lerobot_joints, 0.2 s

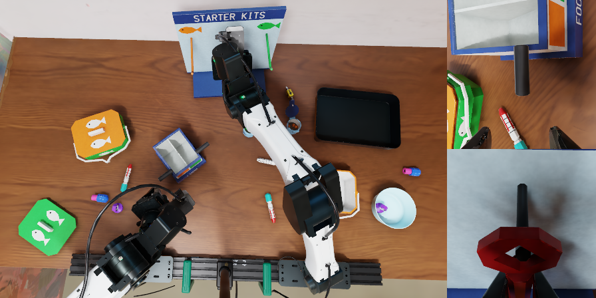R joints 30 131 111 -10 21 10, 595 4 207, 88 7 -46, 9 -100 1, 13. L joints -45 43 27 -44 -34 24, 203 185 133, 69 11 -71, -60 -45 -66, 35. Camera 145 6 874, 25 1 -97, 3 -100 0
{"right_j1.pos": 30.1, "right_j2.pos": 130.7, "right_j3.pos": 111.2, "right_j4.pos": -10.3, "right_j5.pos": 21.5, "right_j6.pos": 10.0, "right_grip.pos": 13, "left_j1.pos": -45.1, "left_j2.pos": 43.4, "left_j3.pos": 27.4, "left_j4.pos": -44.3, "left_j5.pos": -33.5, "left_j6.pos": 24.0, "left_grip.pos": 36}

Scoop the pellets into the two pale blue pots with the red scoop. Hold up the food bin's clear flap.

{"right_j1.pos": 29.5, "right_j2.pos": 132.2, "right_j3.pos": 112.8, "right_j4.pos": -10.5, "right_j5.pos": 20.2, "right_j6.pos": 9.8, "right_grip.pos": 0, "left_j1.pos": -45.1, "left_j2.pos": 43.4, "left_j3.pos": 27.4, "left_j4.pos": -44.3, "left_j5.pos": -33.5, "left_j6.pos": 24.0, "left_grip.pos": 37}
